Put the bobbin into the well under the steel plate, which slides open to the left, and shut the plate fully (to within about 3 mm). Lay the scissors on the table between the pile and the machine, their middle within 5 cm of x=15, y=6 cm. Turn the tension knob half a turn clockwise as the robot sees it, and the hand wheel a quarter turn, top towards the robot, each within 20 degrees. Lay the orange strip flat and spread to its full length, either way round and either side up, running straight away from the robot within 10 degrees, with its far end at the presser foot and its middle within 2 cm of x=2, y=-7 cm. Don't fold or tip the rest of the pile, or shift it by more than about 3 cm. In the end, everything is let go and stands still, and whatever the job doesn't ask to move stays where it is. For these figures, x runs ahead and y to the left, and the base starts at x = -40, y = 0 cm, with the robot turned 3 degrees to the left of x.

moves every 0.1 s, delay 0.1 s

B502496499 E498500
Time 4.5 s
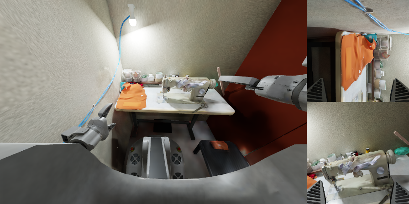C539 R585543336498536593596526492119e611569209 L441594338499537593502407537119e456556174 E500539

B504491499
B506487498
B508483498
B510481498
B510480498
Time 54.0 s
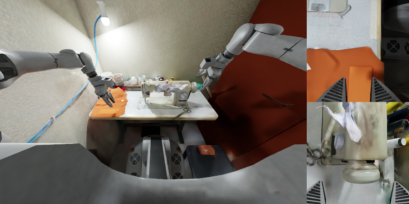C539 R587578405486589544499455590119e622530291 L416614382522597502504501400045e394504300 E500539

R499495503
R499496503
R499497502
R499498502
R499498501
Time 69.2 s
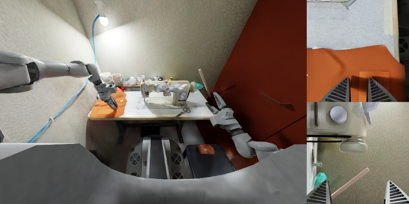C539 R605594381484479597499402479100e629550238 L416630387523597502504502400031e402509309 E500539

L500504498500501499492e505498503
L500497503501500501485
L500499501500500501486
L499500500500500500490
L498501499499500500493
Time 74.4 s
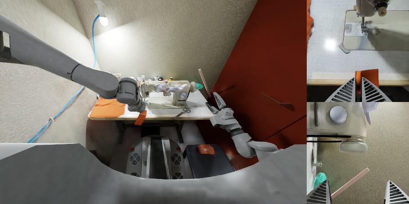C539 R605594381484479597499402479100e629550238 L474614365498584554600500503008e409488309 E500539

hold
hold
hold
hold
hold
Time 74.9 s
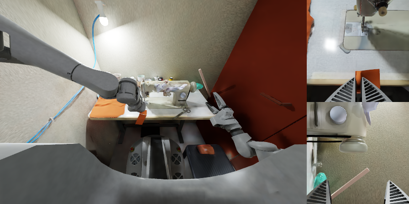C539 R605593381484479597499402479100e629550238 L474615365498584554600500503008e409488309 E500539

hold
hold
hold
hold
hold
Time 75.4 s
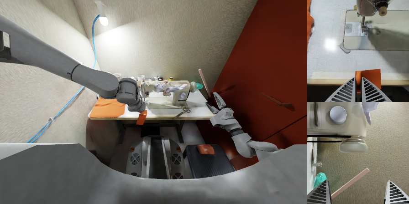C539 R605593381484479597499402479100e629550238 L474615365498584554600500503008e409488309 E500539

hold
hold
hold
hold
hold
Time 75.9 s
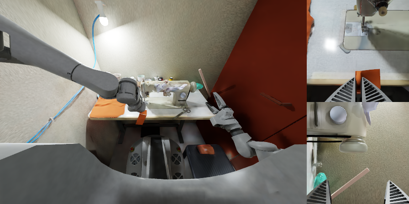C539 R605593381484479597499402479100e629550238 L474615365498584554600500503008e409488309 E500539

hold
hold
hold
hold
hold
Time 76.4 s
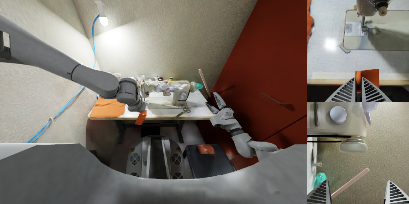C539 R605593381484479597499402479100e629550238 L474615365498584554600500503008e409488309 E500539

hold
hold
hold
hold
hold
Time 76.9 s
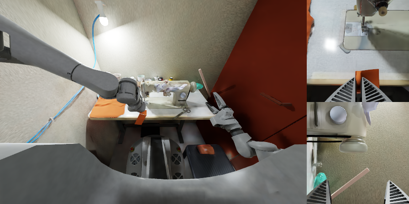C539 R605593381484479597499402479100e629550238 L474615365498584554600500503008e410489309 E500539

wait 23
L499510511505500501493
L499520522509500501493
L499525523508500500493
L499524524507500500493e527514518
L500519528507500500493e531508517
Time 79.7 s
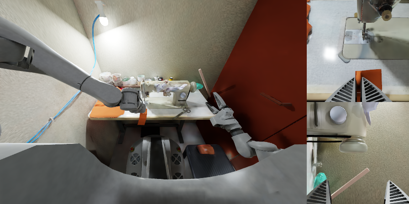C539 R605593381484479597499402479100e629550238 L473622374498578563600501503008e414495314 E500539

L504510534508501500493
L502508534507501500493
L500508532506501501493
L500506530505500501493e521505508
L502505529504500500493e522502507
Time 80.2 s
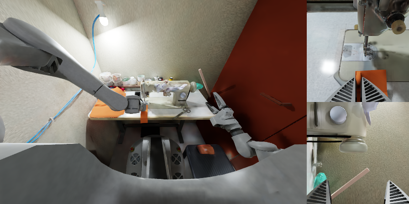C539 R605593381484479597499402479100e629550238 L472628390497570571600501503008e424500320 E500539

L503501528504501500493
L501500525
L500502522501500500493
L501501522502500500493
L501502512e510501502
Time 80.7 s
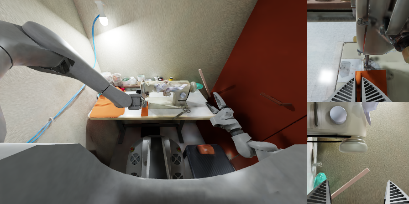C539 R605593381484479597499402479100e629550238 L472628404498566575600500503008e430502322 E500539

L502502502e508498501
L502498501
L501497502
L500498501
L500498501
hold
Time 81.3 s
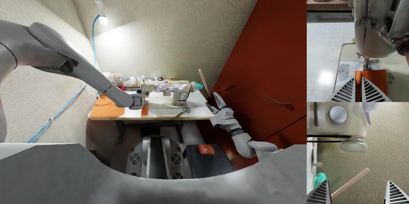C539 R605593381484479597499402479100e629550238 L473629405497566575600500503008e432502323 E500539

hold
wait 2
L500500500500500500515
L500500500500500500515
L500500500500500500513
hold
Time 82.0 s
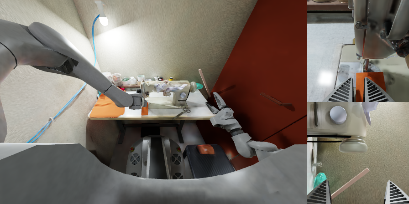C539 R605593381484479597499402479100e629550238 L473629406498566575600500503020e432502323 E500539

hold
hold
hold
L500492492500500500520
L500484484500500500520
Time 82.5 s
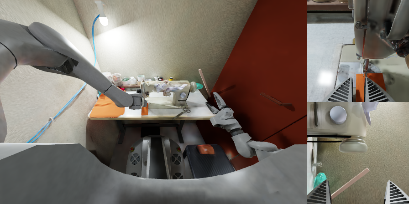C539 R605593381484479597499402479100e629550238 L473628405498566575600500503025e432501322 E500539

L509481482500503500514
L517481483500506500506
L531485484501510500507e513481498
L543489484501514500505e519484499
L553489484500516500506
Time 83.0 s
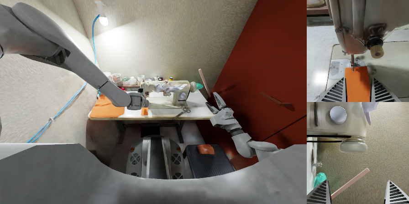C539 R605593381484479597499402479100e629550238 L482621396506566575600500492045e433494321 E500539

L554491483500517501500
L557494484501518500500
L556497484501518500500
L554501487501517500500
L553503489501517500500
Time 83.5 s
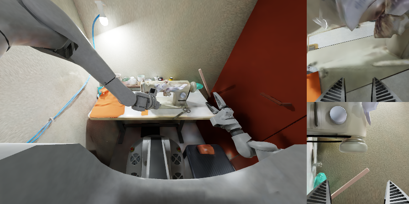C539 R605593381484479597499402479100e629550238 L509618389528565571593500463049e442491321 E500539

L553507489501516500496e511511504
L553508489501516500500e511514504
L550512488500516500500
L551511489501516499500
L552510489501516499500
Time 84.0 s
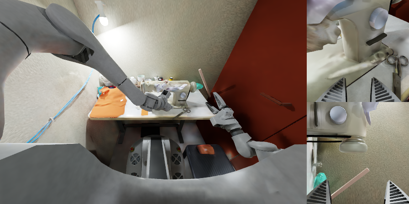C539 R605593381484479597499402479100e629550238 L537620385549562561578500438045e449495323 E500539

L552510488501516500500
L552509489501516500500e517518502
L553509489501516499500e516521501
L528510493500508500500
L508507495
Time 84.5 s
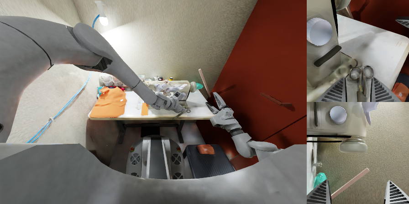C539 R605593381484479597499402479100e629550238 L562623381564560547559501419045e458502323 E500539

L501503497
hold
hold
hold
hold
hold
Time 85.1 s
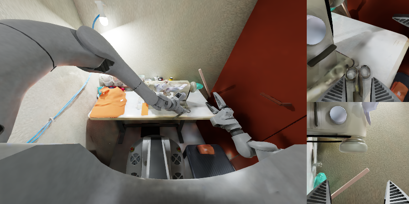C539 R605593381484479597499402479100e629550238 L563624380565560547558501419045e460504323 E500539

hold
L504505502500500500495
L507510504500500500495
L508513502
L508513501
L506511501
L504510500
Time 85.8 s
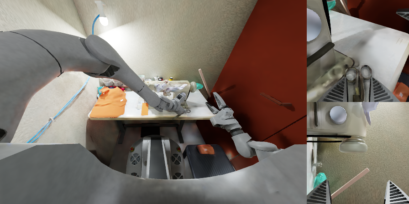C539 R605593381484479597499402479100e629550238 L566628382564560547558501419040e463508323 E500539

L503510500
L502510500
L501506499500500500492
L499503498500500500492
L499502499500500500484
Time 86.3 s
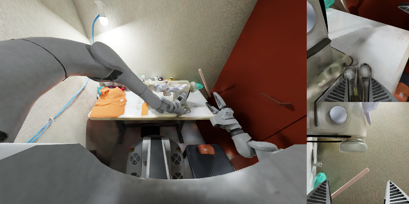C539 R605593381484479597499402479100e629550238 L568632383565560547558501419034e464512323 E500539

L499501500500500500484
L499500500500500500485
L499500500500500500489
L499500500500500500493
L499500500500500500493
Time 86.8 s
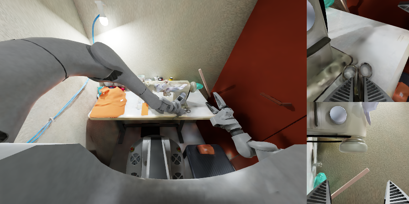C539 R605593381484479597499402479100e629550238 L567632383565560547558501419016e464512323 E500539

L499500500500500500493
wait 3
L500492500
L501485500
L501479503
L502477503
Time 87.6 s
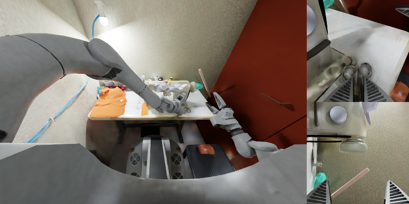C539 R605593381484479597499402479100e629550238 L567629382565561546558500418016e464509323 E500539

L501485503
L501493503
L501497502
L501498501
L501498501
L501497501
L501498501
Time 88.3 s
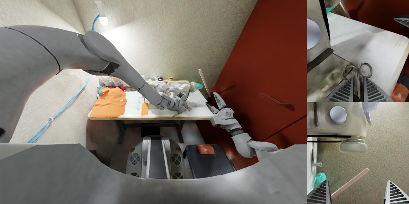C539 R605593381484479597499402479100e629550238 L567625382565560547558501419016e462506323 E500539

hold
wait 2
L477499501500493500490
L454498502500487500490
L445497502500485500490
L445495503500485499490
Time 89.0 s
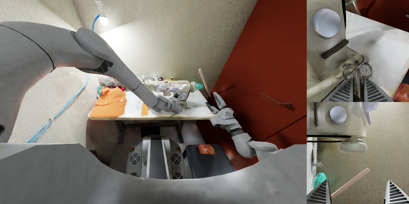C539 R605593381484479597499402479100e629550238 L556625383558561554568501426016e457504324 E500539

L446495502500485499490e463501502
L446495502500485499490e463503501
L445498501499485499490
L444499501500485500490
L445496503501486499490
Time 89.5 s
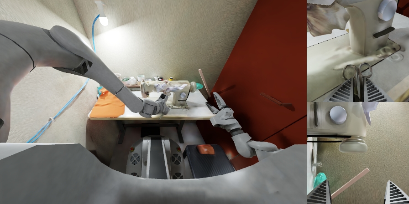C539 R605593381484479597499402479100e629550238 L527624384541561568585501448016e441503324 E500539

L445497503500487499490e469502495
L444497505500487499490
L443498505500488499490
L443498506500488499490
L444496507501488499490
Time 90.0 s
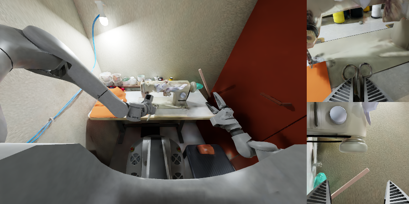C539 R605593381484479597499402479100e629550238 L497624386524561575595501469016e427504321 E500539

L444496507501488499490
L443497506501488499490
L445497508501489500490
L447497510500489500490
L456498519500491499490e476500486
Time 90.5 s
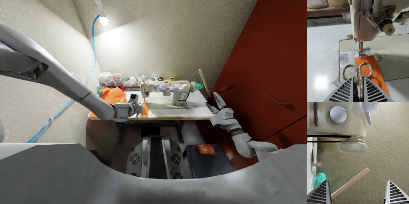C539 R605593381484479597499402479100e629550238 L468624389508561579599501489016e415503316 E500539

L462500526501493499490e481503489
L470504535501494500490
L479507541500496500490
L487507546
L488508548500499501490
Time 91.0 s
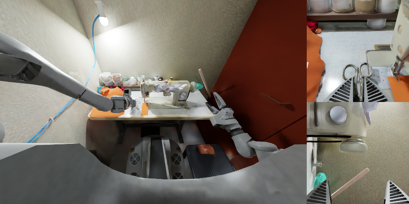C539 R605593381484479597499402479100e629550238 L453624406500560580600500500016e410504314 E500539

L490509546500498501490
L491510543e511515508
L494512535e509516506
L492515527499499500490
L496515517
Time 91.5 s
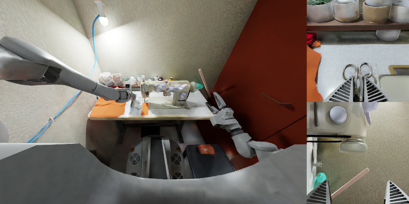C539 R605593381484479597499402479100e629550238 L448627429498560580600500502016e416509318 E500539

L499513512
L501513507
L502512505
L502509502
L502505499
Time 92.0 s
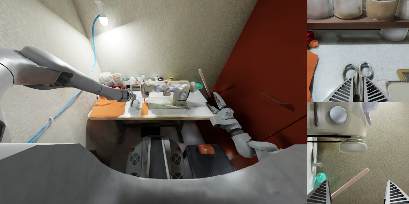C539 R605593381484479597499402479100e629550238 L446632435497560580600500503016e420514320 E500539

L503502499499500500519
L503501499499500500519
L501501499500500500515
hold
hold
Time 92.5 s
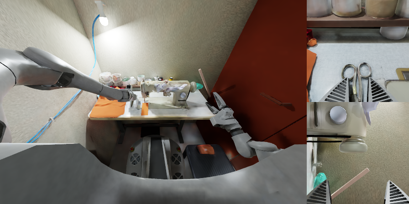C539 R605593381484479597499402479100e629550238 L447632435498561580600500503033e420514320 E500539

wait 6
L500492497500500500508
L500483495500500500508
L500475489500500500511
L500472483499501500508
L501470472498501500511
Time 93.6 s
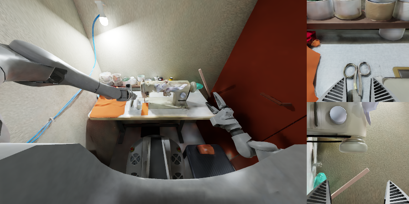C539 R605593381484479597499402479100e629550238 L447627430497561579600500503044e416509318 E500539

L500467465498500500509
L502469460497501500513
L503471459497502499510e467479471
L504474457497503499514e466485469
L503479455496502499511
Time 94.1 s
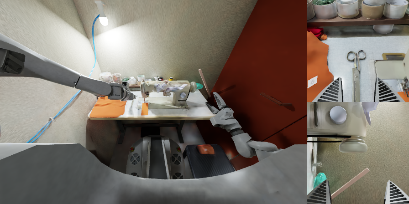C539 R605593381484479597499402479100e629550238 L448616409499566575600501500062e404496307 E500539

L504481454496503500506
L506479456496504500500
L505484476498503500500
L503488497e492500490
L500495502e496503496
